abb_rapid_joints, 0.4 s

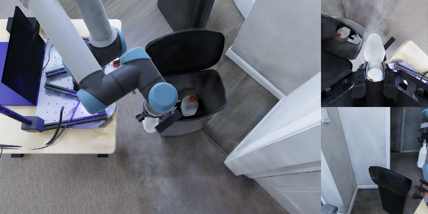R joints -236 -100 113 -90 -93 -4, 297 -225 992, -16 15 -98, -78 -62 3, 29. Camera 328 -495 1929, 1 29 -96, 100 0 1
MoveAbsJ [-236.2,-100.3,112.8,-90.2,-92.9,-3.9], vmax, fine, tool0;
g_MoveTo 28.6;

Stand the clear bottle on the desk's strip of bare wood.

MoveAbsJ [-257.0,-107.6,114.1,-85.3,-94.2,-11.2], vmax, fine, tool0;
g_MoveTo 0.0;
